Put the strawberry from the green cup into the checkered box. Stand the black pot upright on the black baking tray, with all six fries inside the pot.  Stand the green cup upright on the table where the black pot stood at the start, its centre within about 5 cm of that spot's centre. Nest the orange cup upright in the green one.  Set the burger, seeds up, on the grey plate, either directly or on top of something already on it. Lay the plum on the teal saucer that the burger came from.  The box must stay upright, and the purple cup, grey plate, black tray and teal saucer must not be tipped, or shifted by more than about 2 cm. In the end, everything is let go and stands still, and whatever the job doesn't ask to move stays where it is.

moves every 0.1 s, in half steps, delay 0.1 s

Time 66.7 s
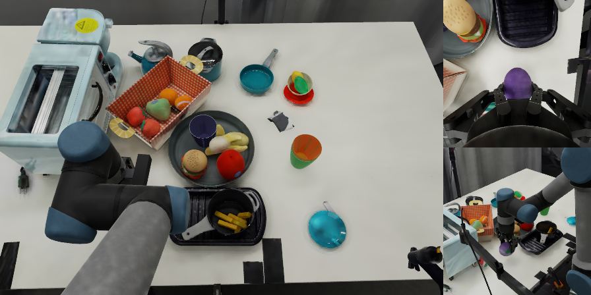C563 R444684311500600499491499400055

R665390477
R698430473
R718458469
R728476465
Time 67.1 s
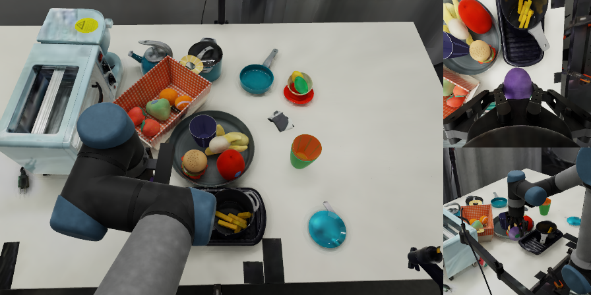C563 R461670309500600499491499400055

R732486463
R735490463
R736492461
R736492461
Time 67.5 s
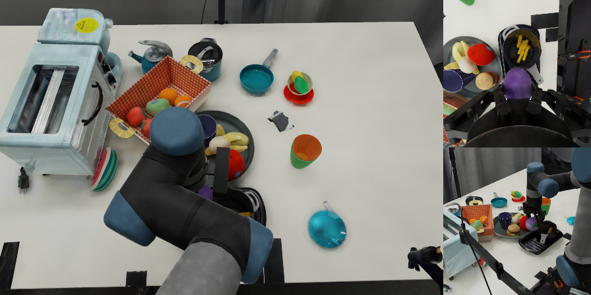C563 R489668305500600500491500400055

R736492461
R738494463
R738494463
R738494463
